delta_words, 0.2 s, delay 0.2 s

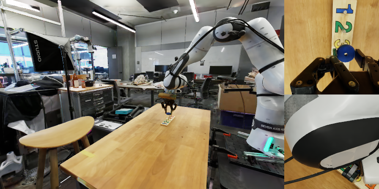R 218 357 975, -1 100 2, -86 -1 51, 37. Camera 433, 0 20 98, 100 0 0

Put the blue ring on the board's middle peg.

R left 1 down 17 away 2 tipnear 1 tipright 1 close 37
